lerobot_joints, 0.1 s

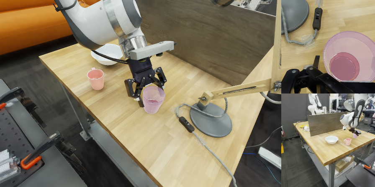R joints 4 38 -17 -120 -54 137 -39, 488 -247 44, -19 -68 -71, -96 27 0, 87. Camera 205 -393 421, 55 40 -74, 64 -76 7
{"j1.pos": 3.9, "j2.pos": 37.5, "j3.pos": -16.9, "j4.pos": -120.0, "j5.pos": -54.3, "j6.pos": 136.9, "j7.pos": -39.0, "grip.pos": 100}

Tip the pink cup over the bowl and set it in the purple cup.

{"j1.pos": 4.0, "j2.pos": 36.6, "j3.pos": -17.1, "j4.pos": -120.6, "j5.pos": -54.4, "j6.pos": 136.6, "j7.pos": -39.3, "grip.pos": 100}
